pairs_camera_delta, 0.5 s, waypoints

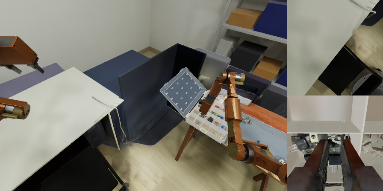R 379 102 859, 0 69 72, 64 -55 53, 9. L -454 -99 543, 3 41 91, 100 0 -3, 84. Base. Camera 728, 0 -70 -72

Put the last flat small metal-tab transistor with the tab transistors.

R: position x=+0 y=+4 z=+1 rotation rx=+0.0 ry=-0.2 rz=+0.3 grip=+15 | L: position x=+0 y=+0 z=+0 rotation rx=+0.0 ry=+0.0 rz=+0.0 | base forward=+0 left=+0 turn_left=+0.0
